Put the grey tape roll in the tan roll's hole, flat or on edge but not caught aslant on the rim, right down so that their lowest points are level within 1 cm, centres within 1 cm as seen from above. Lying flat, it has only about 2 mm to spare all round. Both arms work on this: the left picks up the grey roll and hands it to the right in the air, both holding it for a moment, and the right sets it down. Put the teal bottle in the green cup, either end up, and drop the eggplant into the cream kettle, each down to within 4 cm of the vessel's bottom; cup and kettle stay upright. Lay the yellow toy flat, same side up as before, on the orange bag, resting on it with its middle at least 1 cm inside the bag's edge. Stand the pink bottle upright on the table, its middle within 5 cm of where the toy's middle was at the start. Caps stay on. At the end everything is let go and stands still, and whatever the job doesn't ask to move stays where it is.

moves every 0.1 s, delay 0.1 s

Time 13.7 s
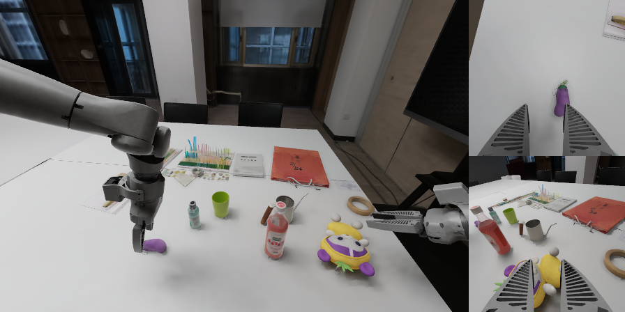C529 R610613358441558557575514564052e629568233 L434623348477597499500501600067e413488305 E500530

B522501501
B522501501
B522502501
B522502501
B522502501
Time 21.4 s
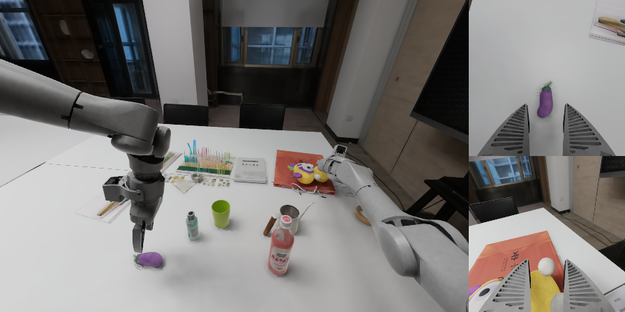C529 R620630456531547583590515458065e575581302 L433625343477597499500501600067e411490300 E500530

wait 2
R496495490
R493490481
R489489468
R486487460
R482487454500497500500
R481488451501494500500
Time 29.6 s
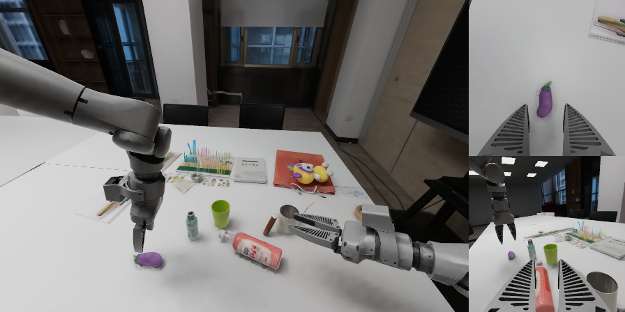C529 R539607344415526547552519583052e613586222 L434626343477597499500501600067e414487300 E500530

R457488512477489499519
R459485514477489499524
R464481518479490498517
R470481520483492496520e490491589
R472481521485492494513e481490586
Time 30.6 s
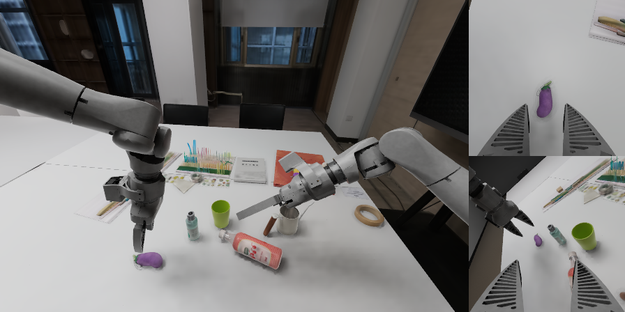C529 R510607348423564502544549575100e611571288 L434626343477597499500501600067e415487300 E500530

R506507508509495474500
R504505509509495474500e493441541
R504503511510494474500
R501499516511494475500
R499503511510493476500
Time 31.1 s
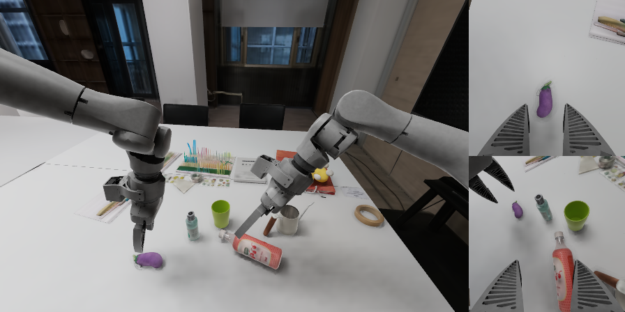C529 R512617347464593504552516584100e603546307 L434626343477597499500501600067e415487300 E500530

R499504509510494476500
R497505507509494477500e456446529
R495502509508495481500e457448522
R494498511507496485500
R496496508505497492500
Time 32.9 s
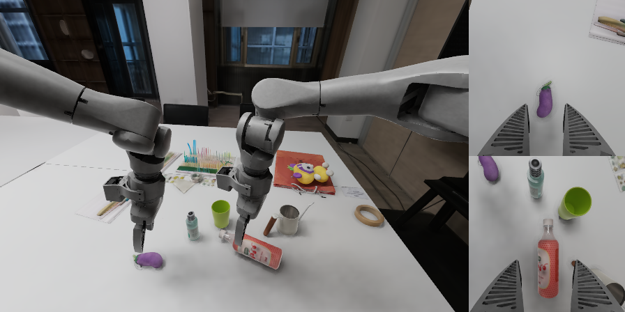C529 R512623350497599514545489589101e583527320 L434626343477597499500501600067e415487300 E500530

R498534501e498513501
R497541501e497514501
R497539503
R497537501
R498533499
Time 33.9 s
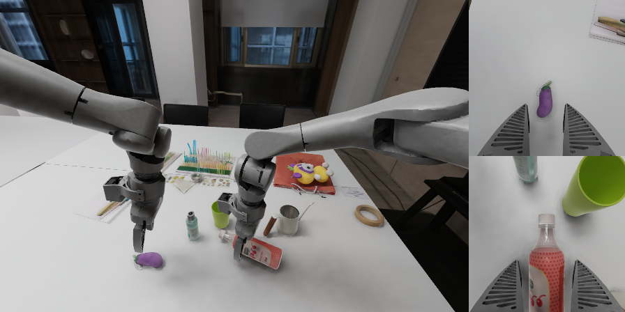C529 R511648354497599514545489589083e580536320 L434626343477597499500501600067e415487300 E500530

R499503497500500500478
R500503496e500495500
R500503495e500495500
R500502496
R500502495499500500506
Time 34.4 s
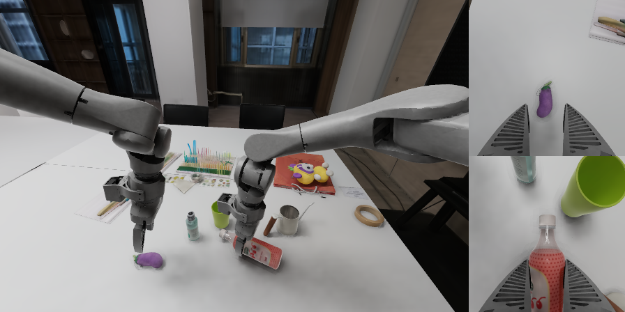C529 R510648354497599515545488589064e580534320 L434625343477597499500501600067e415487300 E500530

R500502495
R500502495
R500502495
R500502496
R500494496
R500487495
R501477497
R501471499
R501472500
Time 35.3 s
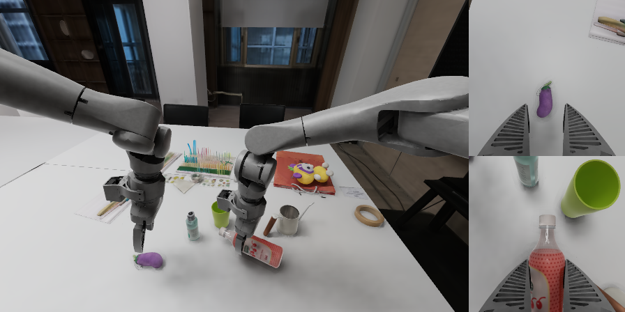C529 R510641353497599514545489589064e580530320 L434625343477597499500501600067e415487300 E500530

R501475500e499474500
R501485499e498480500
R498493501
R498499498
R499500497
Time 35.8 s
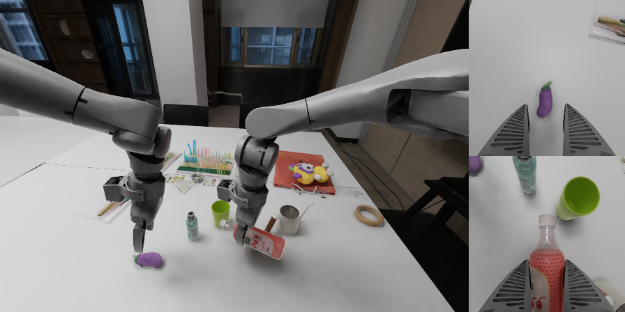C529 R511635354497599515545488589064e581523320 L434625343477597499500501600067e415487300 E500530

R499500498
R499500498
R499500498
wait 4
R501497500503501503500
R501494501507503506500
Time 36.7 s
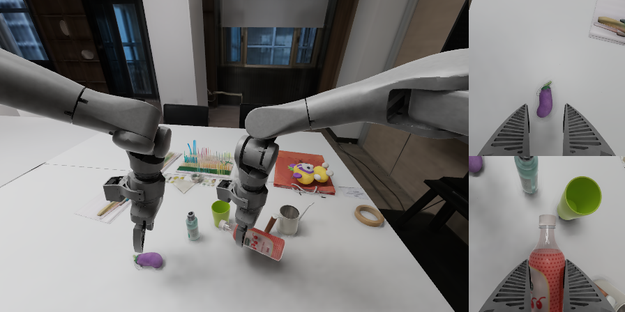C529 R510634353495598517546487588064e587524318 L434625343477597499500501600067e415487300 E500530

R503490502512505510500
R504487502515505513500 Le507494500
R505484502517506514500 Le508492500
R505484502517506515500 L501498503
R505486499516506515500
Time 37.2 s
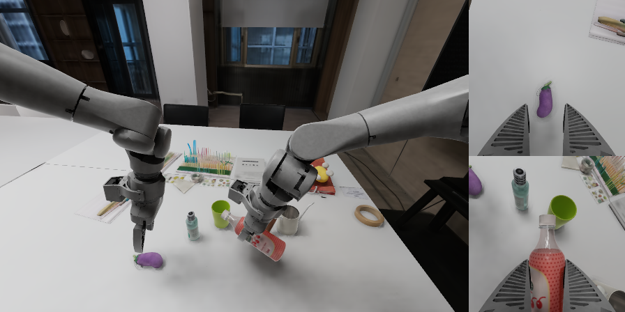C529 R512627355478588542555475580064e605527308 L434626344477597500501501600067e416486300 E500530

R505487497516506515500
R505487497516506515500
R505488496516507515500 L499501500
R506488497516507515500
R505489495515506516500 Le506495500
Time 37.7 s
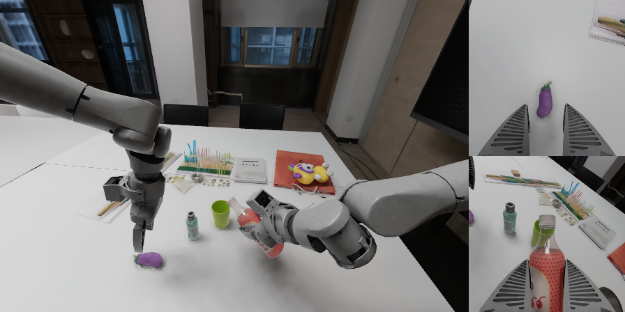C529 R514618356463559572570467563064e624543287 L433626343477597499500501600067e417485300 E500530

R507490495515506515500 Le507494500
R508491496515507515500 L501500502
R507492495514507515500
R508493495514506514500
R514496493512508513500
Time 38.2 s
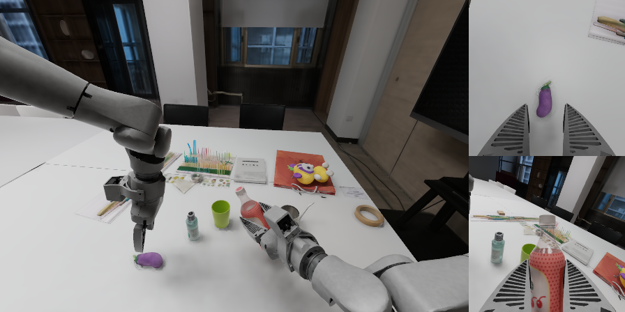C529 R515608357459526588583470547064e629557268 L434625344477597500501500600067e418484301 E500530

R522505489508510512500
R534510483504513511500e497540432
R545511480502516511500e494536422
R558512476499519510500e491531411 L500505500
R569512474497523510500e486526401 L499508500500500498500
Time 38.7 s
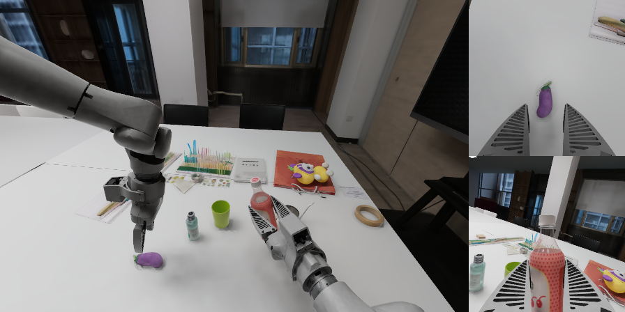C529 R525603357471510595593479531064e627572248 L434626344477597500500500600067e418485301 E500530

R580512471496526511500e478523389 L499515498500500497500
R590512470495529512500e471518385 L498518499500500497500
R600514469495530511500e471507389 L498520498500499497500
R607517468494530510500e472497396 L498520499500499496500
R605522467496525508500e482481411 L498517499500499497500
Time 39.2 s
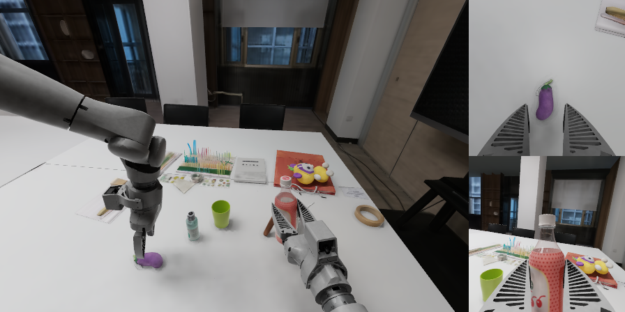C529 R547600353495507600600493505064e621578222 L433634343482598500499500600067e415489301 E500530

R594526467499518506500e489471430 L499514499500500498500
R573530469503507503500e496468451 L499508499
R554528474505499501500 L499504500
R547523480507497500500
R544518483508497500500e486500480
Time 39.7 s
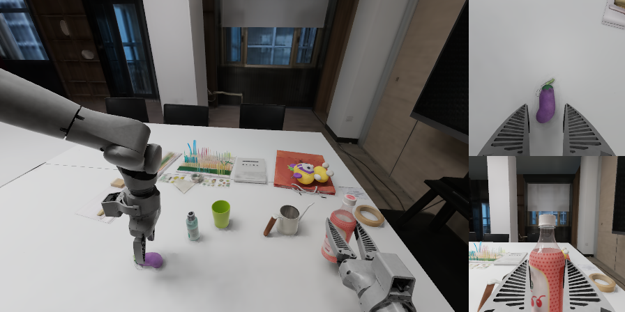C529 R584610342507497600600500493064e617571199 L433638342484599499499501600067e413491302 E500530

R537513488507497499500e482508482
R533512487506499500500
R518506493503499500500
R506501498
hold
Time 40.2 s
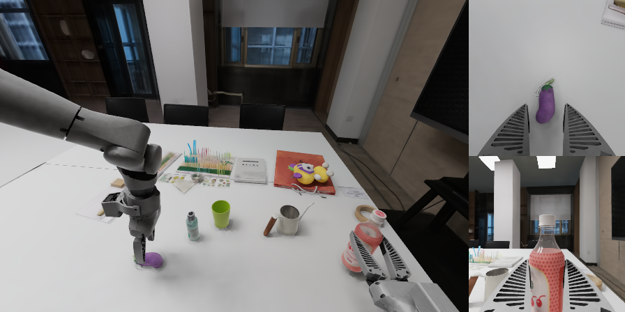C529 R594614339505491599600500495064e614572196 L432638343484599500499500600067e413491302 E500530

hold
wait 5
R500503500
R500505500
R499509501
R499510501
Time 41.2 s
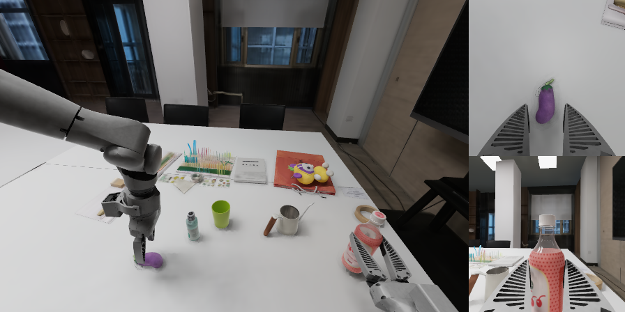C529 R595616338504492600600500496064e613573196 L432638343484599500499500600067e413491302 E500530

R499510502
R499509502
R498507502
R498506502
R497503502501500500536
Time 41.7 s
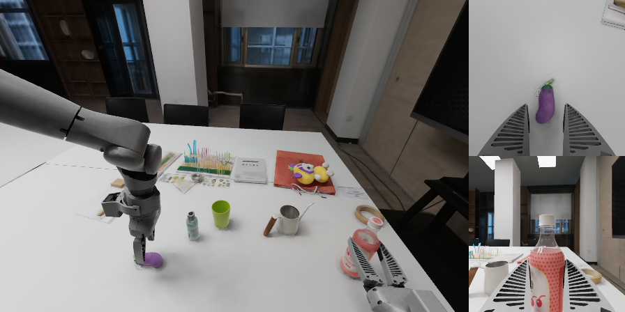C529 R595622339505491600600500495071e610577197 L432638343484599500499500600067e413491302 E500530

R497500501501500500536
R498500501501500500522
R498500501
R497500501
R497500500
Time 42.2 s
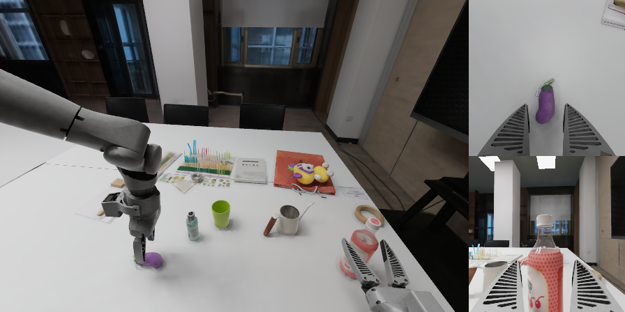C529 R595621339505490599600500495099e609578197 L432638343484599500499500600067e413492302 E500530

hold
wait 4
R499501492 L500505500
R499502484 L499509500
R499505471498500500500 L498515499
R499506462 L497519499
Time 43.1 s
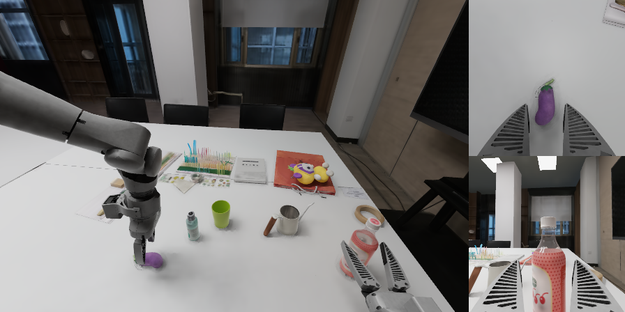C529 R593622334504490599600500496099e608576194 L432641343484599500499500600067e413494303 E500530

R499506458 L497521498
R500506458 L496521498
R501505463 L497518498
R502505467 L497515498
R503503481 L498509498500500500460
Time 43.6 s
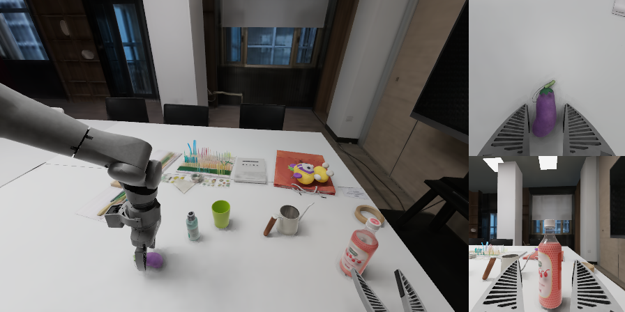C529 R592624315504491600600500496099e604572186 L430650343484599500499500600058e413499306 E500530

R503502492e493497493 L499504499500500500460
R503500498e495499495 L500501499500500500476
R504501498 L500501499500500500494
R504501498 L500500499500500500494
R503501499 L500500498499500500494
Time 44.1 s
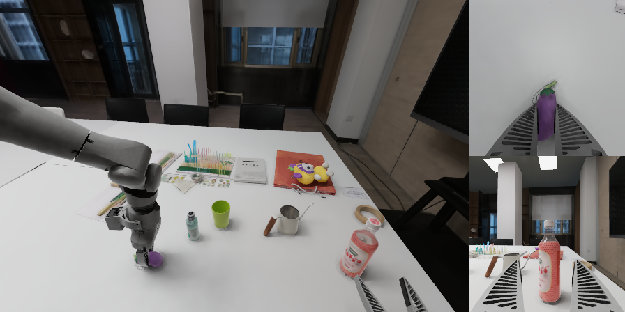C529 R592624314504491600600500496099e602571184 L430651343484599500499500600031e413500306 E500530

R503501499 L500500499499500500504
R502500500
hold
hold
hold
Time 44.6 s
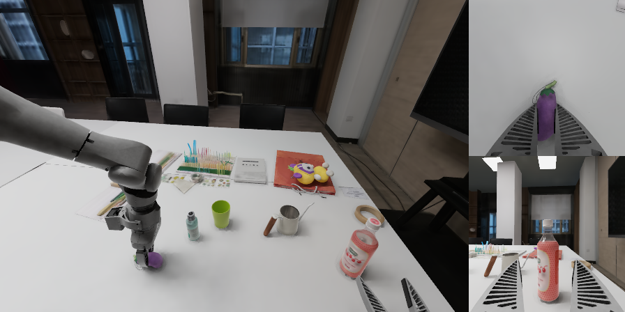C529 R592624314504491600600500495099e602571184 L430651343484599500499500600031e412499305 E500530

hold
L501490500500499499508
L502480500500498498500
L513468504499493491500
L522462507497488485500
L532459512496481478500
L539458515495477474500
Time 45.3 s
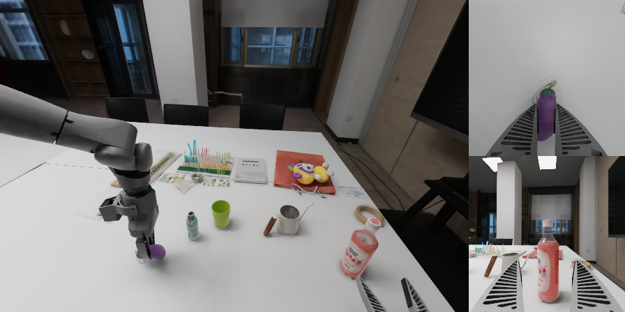C529 R592624314504491600600500495099e602571184 L438637343503600493485507599031e406495299 E500530

L542460517494473474500
L544462518493470477500
L543466515490467482500
L541469514487466486500
L540472514485466488500
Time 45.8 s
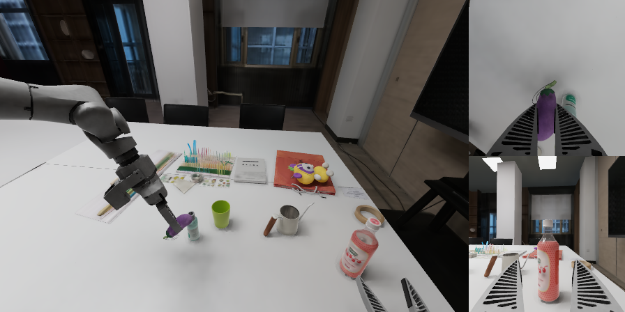C529 R592624314504491600600500495099e602571184 L464615353547588494440537571031e401497294 E500530

L540474514484466488500
L540481512481469487500
L541486512480471485500
L541495512478474483500
L540502511477477480500
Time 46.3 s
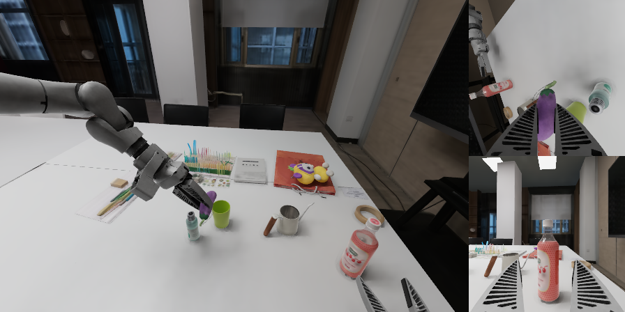C529 R592624314504491600600500495099e602571184 L485606359570572497430569522031e404502300 E500530

L541506511476478479500
L543507510476478478500
L543508510476478478500
L542509510475478478500
L542509509475479478500
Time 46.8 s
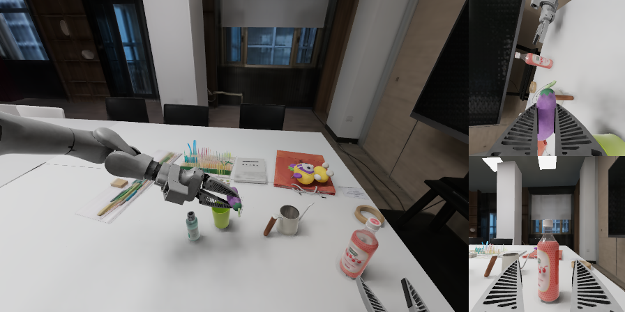C529 R592624314504491600600500495099e602571184 L506606365592538507466588466031e409518309 E500530

L543508508476479478500
L544508507476478478500e500541502
L543508507475478477500e502542500
L541508508474478477500
L543510506475479477500
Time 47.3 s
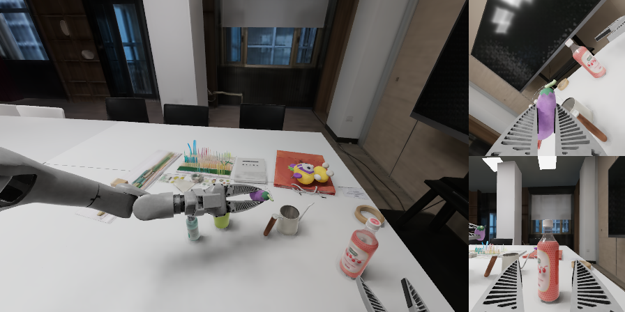C529 R592624314504491600600500495099e602571184 L527607373593508535521568429031e413537311 E500530

L546508506475479477500
L546510504475479477500
L545509503476480478500e530549499
L544510502476481479500e534550496
L536513500479485482500
